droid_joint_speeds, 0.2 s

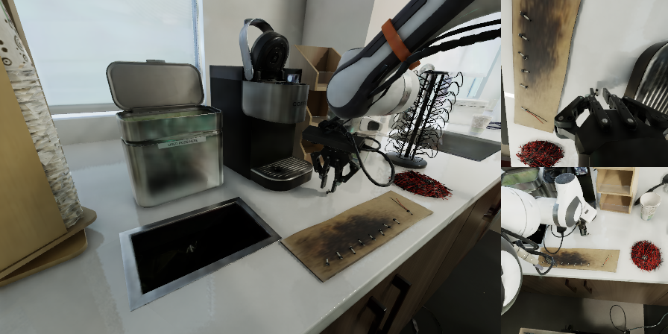R joints 22 21 -24 -121 14 141 64, 582 -21 26, 1 0 -100, 97 24 0, 28. Camera 262 484 331, 74 -53 -42, -56 -83 4

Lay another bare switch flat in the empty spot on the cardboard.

[-0.01, 0.02, 0.02, 0.00, 0.01, 0.03, 0.00, 0.68]
